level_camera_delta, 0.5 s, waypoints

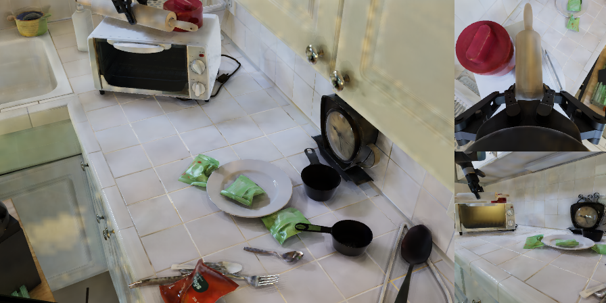R -266 659 1473, 29 94 -17, -51 0 -86, 55. Camera 903, -1 62 78, 100 1 0

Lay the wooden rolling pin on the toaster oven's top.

R500508500500500500460
